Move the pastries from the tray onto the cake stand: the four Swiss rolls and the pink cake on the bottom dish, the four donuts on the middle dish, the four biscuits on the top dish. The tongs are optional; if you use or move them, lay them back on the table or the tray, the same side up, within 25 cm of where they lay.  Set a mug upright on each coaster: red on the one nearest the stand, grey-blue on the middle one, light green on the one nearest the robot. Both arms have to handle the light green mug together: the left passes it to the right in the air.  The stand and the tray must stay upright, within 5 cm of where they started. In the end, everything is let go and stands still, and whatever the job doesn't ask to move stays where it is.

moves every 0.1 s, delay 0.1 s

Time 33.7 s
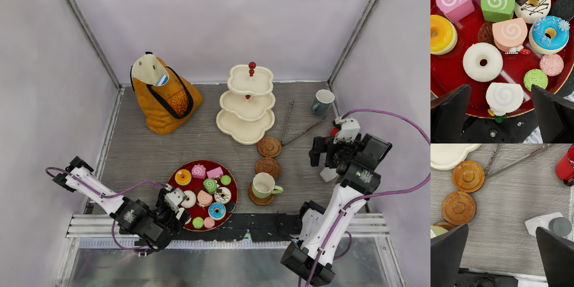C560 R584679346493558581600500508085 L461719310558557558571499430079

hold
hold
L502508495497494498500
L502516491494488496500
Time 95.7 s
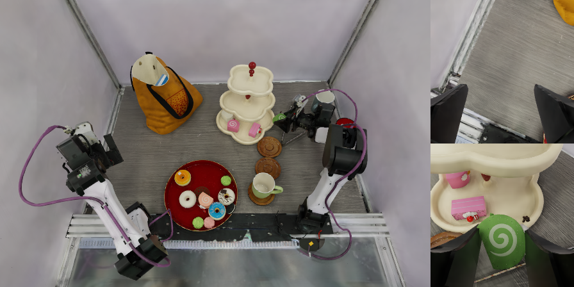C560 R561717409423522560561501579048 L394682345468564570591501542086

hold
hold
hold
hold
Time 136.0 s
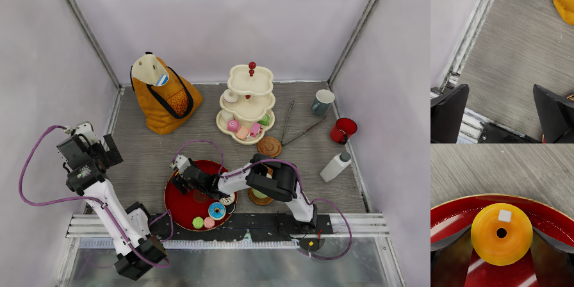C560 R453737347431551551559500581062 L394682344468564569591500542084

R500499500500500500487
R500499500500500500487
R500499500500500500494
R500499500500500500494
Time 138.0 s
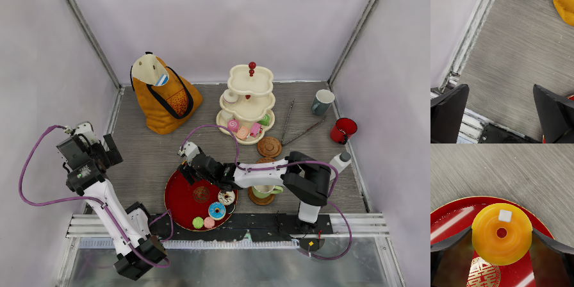C560 R473711354435548559567500574061 L394682345468564569591501542084

R574465532505512504500
R574469531504511503500
R574473529504510503500
R572474527503509503500
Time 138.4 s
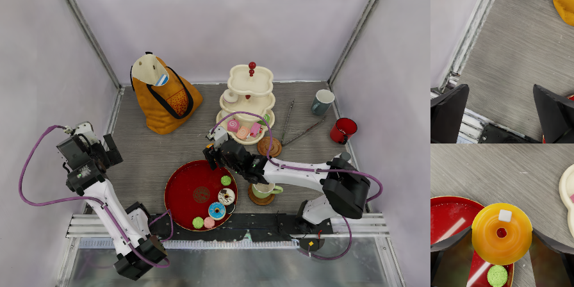C560 R494701364443542570577499564061 L394682345468564569591501542084

R570475526503508503500
R567475526503507503500
R566477528504507503500
R565478529504507503500
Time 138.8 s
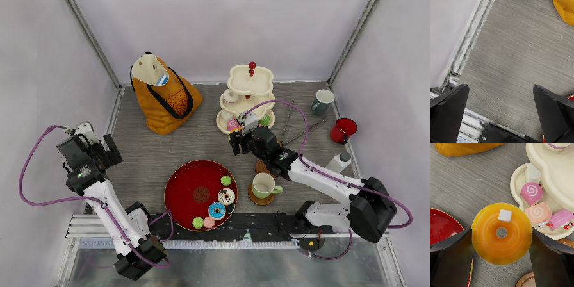C560 R522691377454534582587500549061 L394682345468564569591501542084

R557481530504506502500
R548483531504505502500
R531487529504502502500
R518486528504501502500
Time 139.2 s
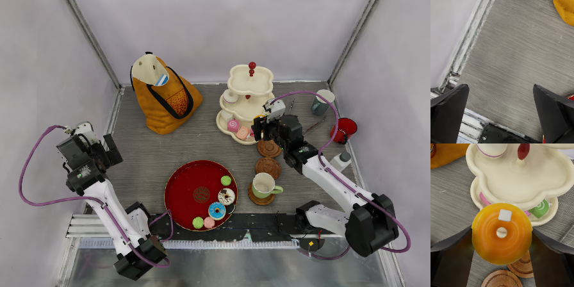C560 R539689385464533588592499538061 L394682345468564569591501542084

R501488528504498502500
R492488528504497502500
R490486521505497503500
R493483515506498503500
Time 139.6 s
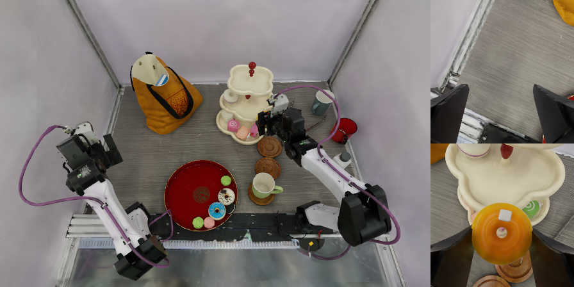C560 R540693391465536587593499537061 L394682345468564569591501542084

R495480509507498503500
R495478508507498503500
R496480507506498503500
R496481507506498503500
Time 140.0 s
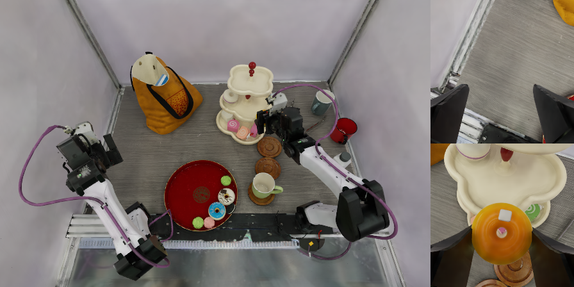C560 R539692392465534587593499537061 L394682345468564569591501542084

R496483506505498503500
R498488505504499502500
R499494502
hold
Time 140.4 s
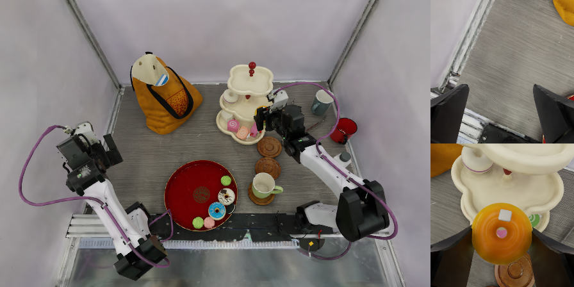C560 R538687394463529588592500539061 L394682345468564569591501542084

R501502500
R501502500
R501502500
R501502500
R500502500
R500502500
R500502499
hold
R496501510501497501500
R492501521503494501500
R490504531504494501500
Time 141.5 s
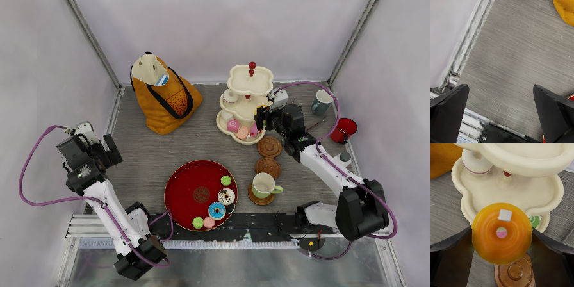C560 R538688396462529588592500540061 L394682345468564569591501542084

R489504533504495501500
R486501531505497501500
R485498530505498502500
R488502522505499502500
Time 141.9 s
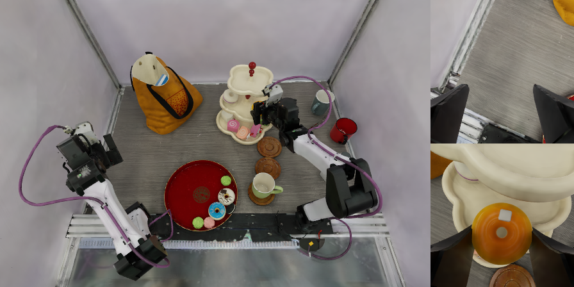C560 R535693406459529587591500542061 L394682345468564569591501542084

R490508514504499501500
R494513505502499501500
R496517500501499500500
R497515497
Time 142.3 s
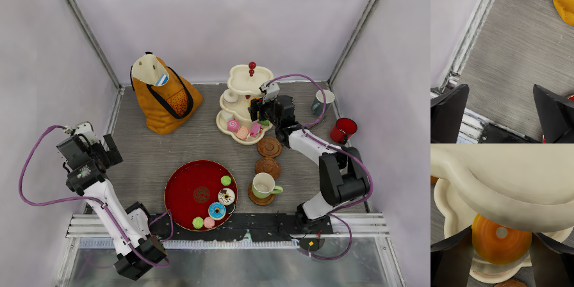C560 R534695411459526587591500542061 L394682345468564569591501542084

R498514495
R498511495
R498509494
R498510494
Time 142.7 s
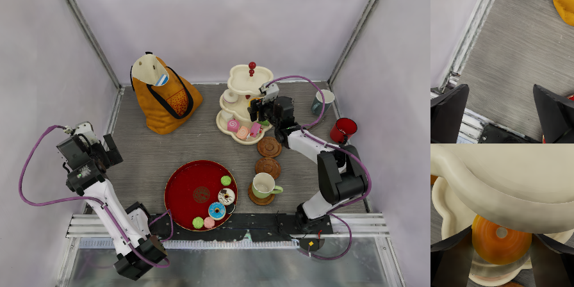C560 R534696411459526588591500542061 L394682345468564569591501542084

R498511494
R498510494498499500520
R498505496499499500520
R498502498499499500516
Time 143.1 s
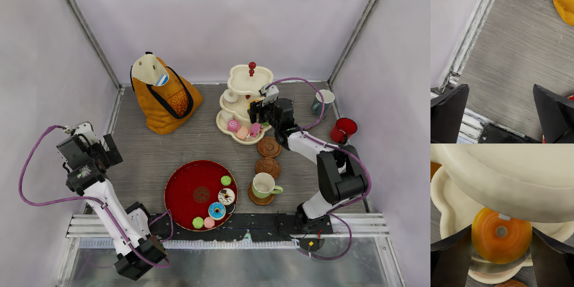C560 R534698410459527587590500543079 L394682345467564569591501542084

R498500499
hold
hold
hold
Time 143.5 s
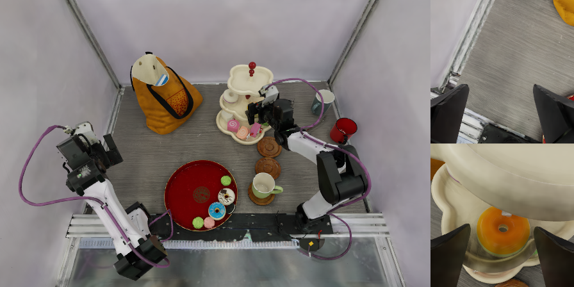C560 R533698410459527587590500543080 L394682345467564569591501542084

hold
hold
hold
hold
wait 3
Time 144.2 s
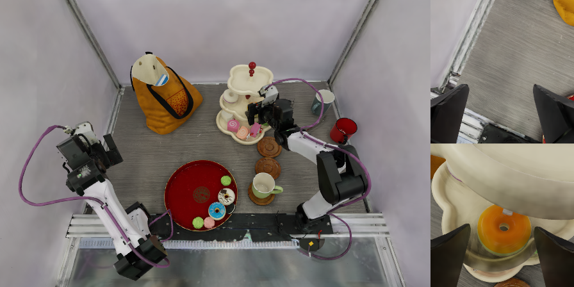C560 R533699409458528586590500543080 L394682345467564569591501542084

R500498501
R500497501
R500497501
R503494493 L512505499500507500500
R507490485498500500500 L525510498500514500500
R510485477 L546519496500524500500
R514480471498500499500 L565530494499533499500
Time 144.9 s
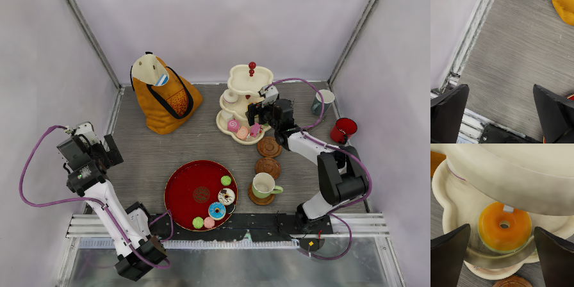C560 R534697407458529586590500544080 L397682344470562572593502537084

R516477466 L574535492498537498500
R519481462495500498500 L572537490497536497500
R524490461493502497500 L562536490496531497500
R527496461491503497500 L553535489495526498500
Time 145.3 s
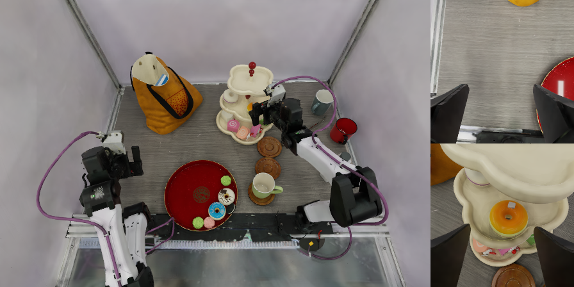C560 R537684398457527586590500545080 L420689343502559581600503496084

R535504454488506495500 L545530489497521498500
R543510446485508494500 L541526491498518498500
R551514438482510493500 L539524492499517498500
R556518433481511493500 L540521494500518498500
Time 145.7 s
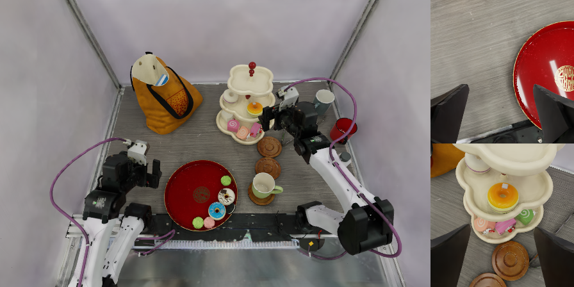C560 R547678384463532587592500539080 L436696338527560576594501466084

R555524431479511493505 L547521492502521498500
R553526431477509494505 L553520490503524497500
R550522432478508495505 L565522483504531495500
R548516434480507496500 L571522479504534494500
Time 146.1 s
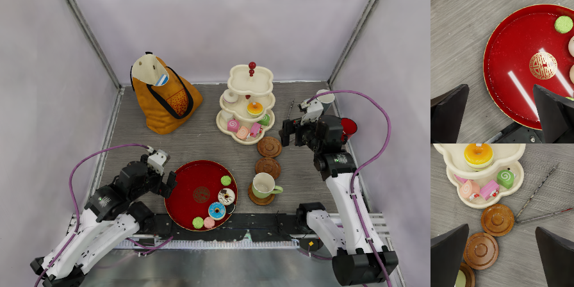C560 R568679363480547586597500523085 L455703332554558561575500434084

R541511441484507498500 L576523474504538494500
R534509448487505499500 L579523469504540494500
R526507462490505500500 L576524466504540494500
R521504474493505500500 L574522463505541494500
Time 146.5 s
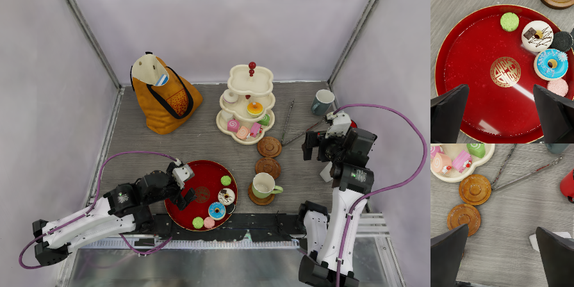C560 R582678350494554584600498508085 L474711324572557540549500413084

R508505485495500501500 L565520464504538494500
R500506492496497502500 L557517466503535494500
R496506497497496502500 L540517472502527496500
R496505498498497502500 L527517476501521498500
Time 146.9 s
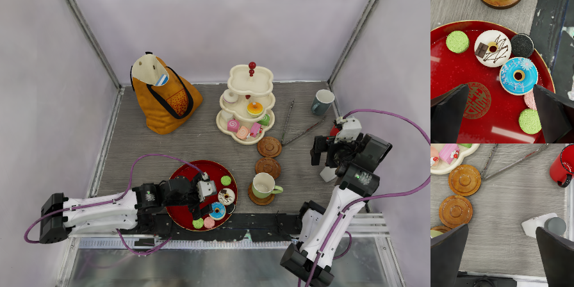C560 R585679346496556583600498506085 L490720315580559516520500402084

R497504499498498502500 L514511482501514498500
R498503499 L508506487501510498500
R499503500 L503505490500507499500
R500502500 L500507490500506500500
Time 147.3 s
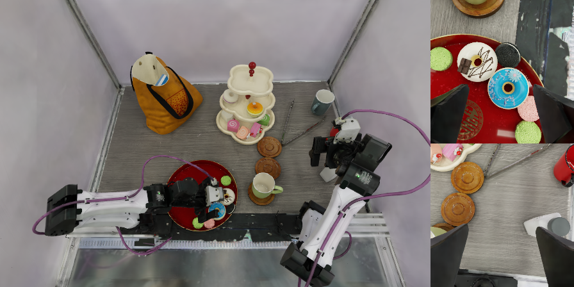C560 R584679346494558582600500508085 L494720313582556510512501401084

L498508490500506501500
L498508491500505501500
L498508492500504501500
L498505495500503501500
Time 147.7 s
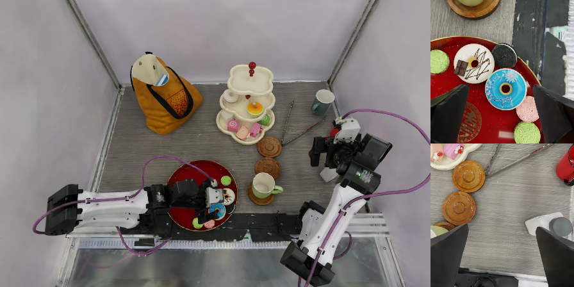C560 R584680346493558581600500508085 L494722311582557507509501400084

L499503497
hold
hold
hold
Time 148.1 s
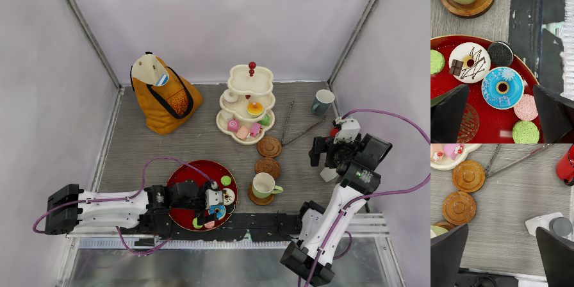C560 R584680346493558581600500508085 L494722310582557506507501400084

L505504503500494498500
L509507505500488495500
L509516505500489495500
L507518506500490495500
L506516508500492495500
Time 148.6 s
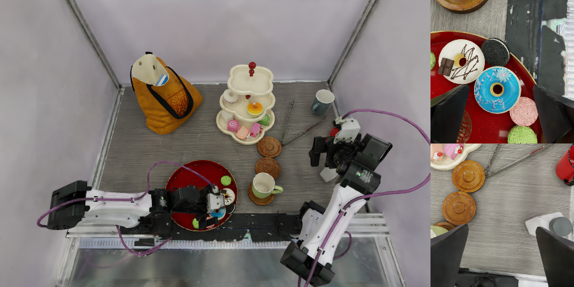C560 R584680346493558581600500508085 L494729309581557508510501400084

L507513507500494495500
L505512506499495497500
L502512505499495499500
L502505505499495498500
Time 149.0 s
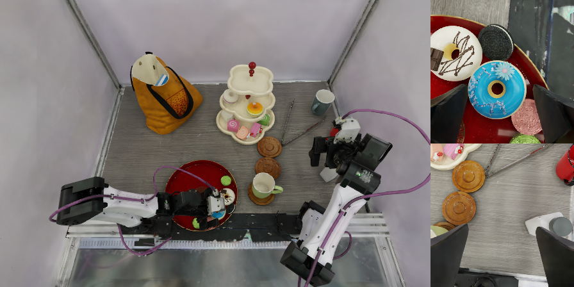C560 R584680346493558581600500508085 L494737309581558509511501401084

L502500505500495498500
L500499505500496499500
L500499504499496499500
L500499504499496499500
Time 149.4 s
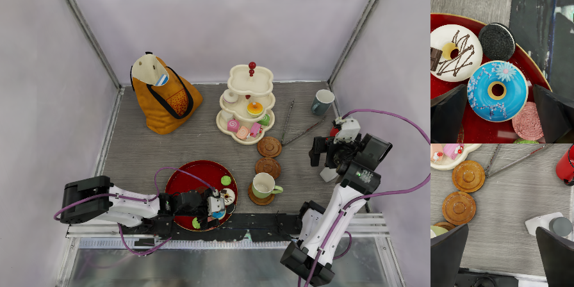C560 R584680346493558581600500508085 L494737309581557510511501401084

L500499505499496500500
L500499504499496500494
L500499503499497500494
L500499503500497500487
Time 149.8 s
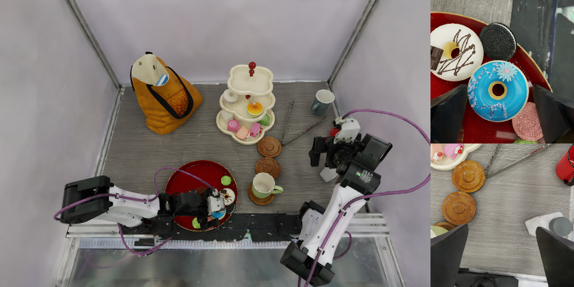C560 R584679346493558581600500508085 L494737310581557511514500401077

L500499502500499500487
L500499502500499500487
L501499500500500500487
L501499500500500500487
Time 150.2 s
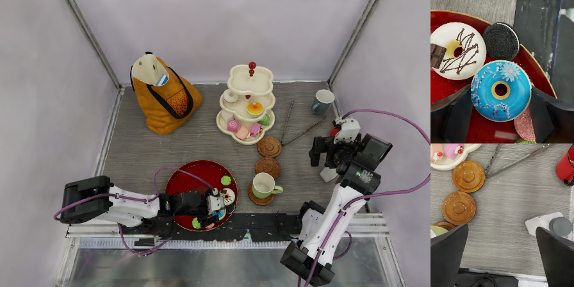C560 R584679346493558581600500508085 L494737310581557512515500401063

L501499500500500500487
L501499500500500500494
L501499500500500500494
L501499500500500500494
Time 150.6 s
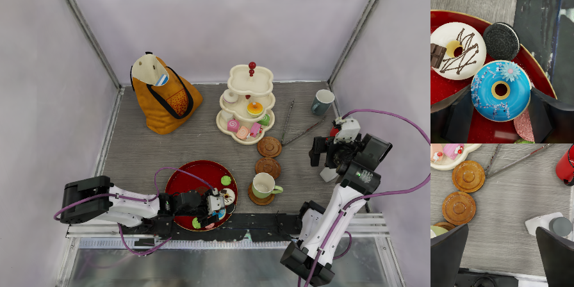C560 R584679346493558581600500508085 L494737310581557512515500401063

L501499500500500500504
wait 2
L498497500500500502500
L496496499500500503500
L496491499
L497487499
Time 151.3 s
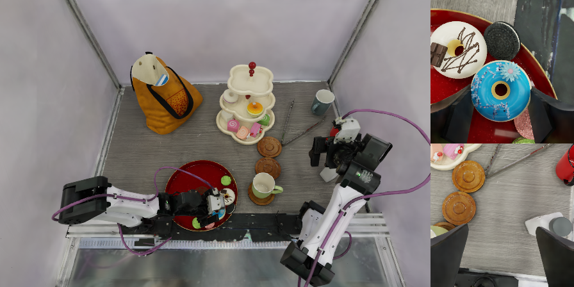C560 R584679346493558581600500508085 L493736310580558513516500401063

L498485499
L498485499
L497486498
L496487498499501503500
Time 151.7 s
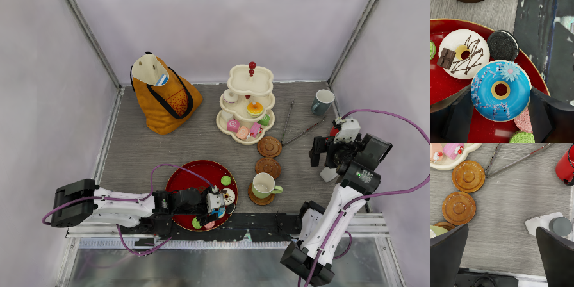C560 R584679346493558581600500508085 L494730310581558513516500401063

L497481498499502503500
L498475498
L501468508500501498500
L503466517501501495500
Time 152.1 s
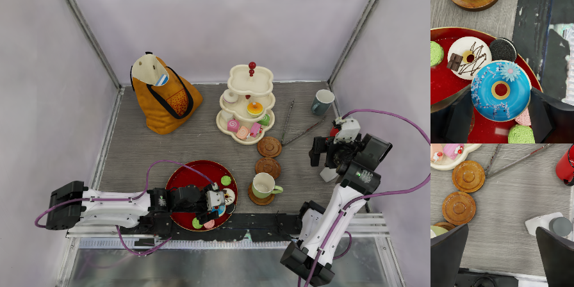C560 R584679346493558581600500508085 L494722311581557513516500401063

L503462540502497491500
L505457556504495489500
L507454569506493486500
L509453573507492485500
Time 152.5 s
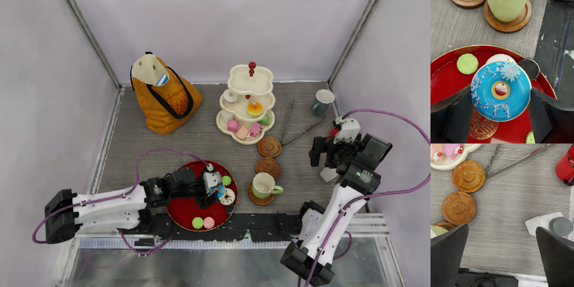C560 R584679346493558581600500508085 L494710329583549526530499405063

L510457576508492485500
L511455579510492483500
L512453581512491483500
L511451583514490483500
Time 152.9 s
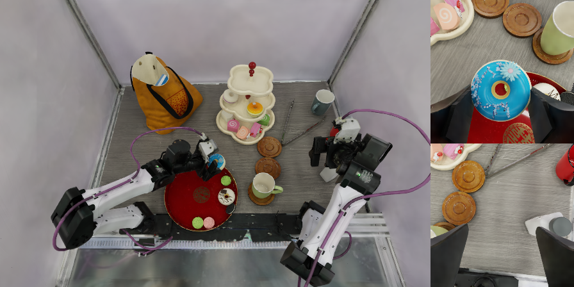C560 R584679346493558581600500508085 L494702355582540542546498411063

L512451583515490483500
L511452585515489483500
L513457583513489485500
L514460581512489486500
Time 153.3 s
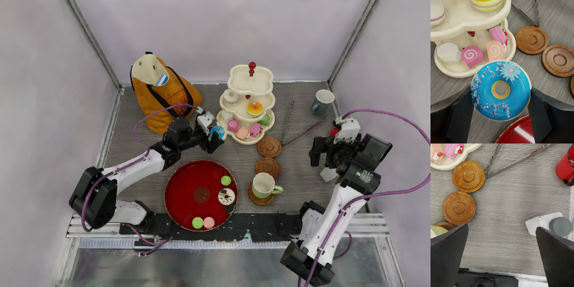C560 R584679346493558581600500508085 L497693381578526556559499419063

L516467569511491488500
L515475559510492491500
L516485542507496494500
L518492532506498496500
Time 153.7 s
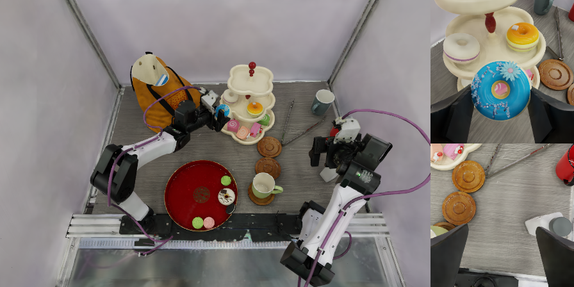C560 R584679346493558581600500508085 L503689400575518563564499424063

L512493519505499497500
L507492511504500497500
L502490506504500497500
L502487505505500497500
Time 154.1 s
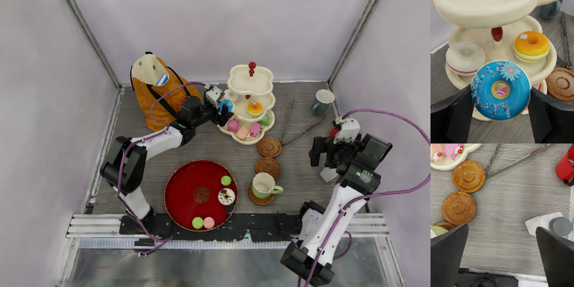C560 R584679346493558581600500508085 L505690404575518564565499424063

L503488504505500497500
L503488504504500497500
L502490504504500497500
L501493503503500498500
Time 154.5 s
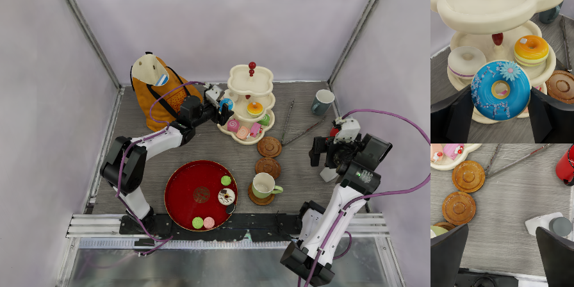C560 R584679346493558581600500508085 L505687405575514565565500424063

L501498501
L500502500
L500504500
L500504500
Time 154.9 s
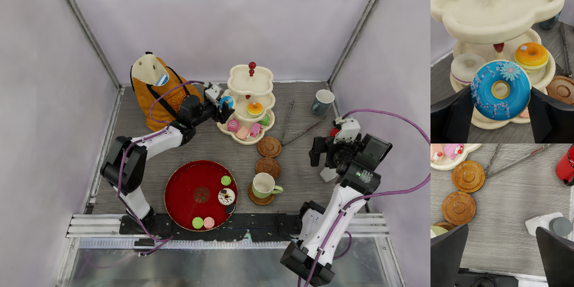C560 R584679346493558581600500508085 L506686405575512565565501424063

L500503499
L500502499
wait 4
L505508507496496503500
L510514515493491506500
